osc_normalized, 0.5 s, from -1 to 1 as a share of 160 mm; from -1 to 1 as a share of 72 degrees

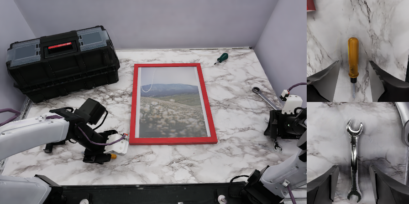R 235 -480 20, 58 -2 -82, -6 -100 -1, 52. L 162 170 24, -7 -45 -89, -99 15 0, 50. Camera -115 0 707, 60 -1 -80, -3 -100 -1

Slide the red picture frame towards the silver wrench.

[-0.028, 0.156, 0.358, 0.027, 0.079, -0.057, -0.22, 0.070, 0.116, 0.398, 0.009, 0.014, 0.128, -0.18]
